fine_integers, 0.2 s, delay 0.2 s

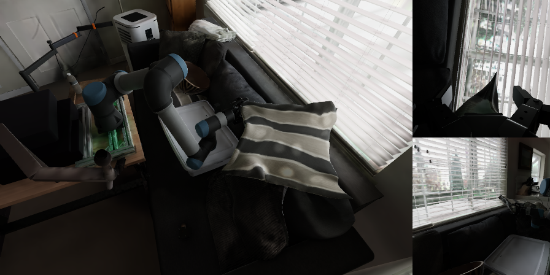R 709 -297 466, 98 17 4, -6 12 99, 85. Camera 202 -972 1180, 24 60 -76, 92 -38 -1
70912,-29744,46649,9914,13550,12601,8486

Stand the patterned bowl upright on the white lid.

73221,-23021,48503,12461,13711,14837,8494
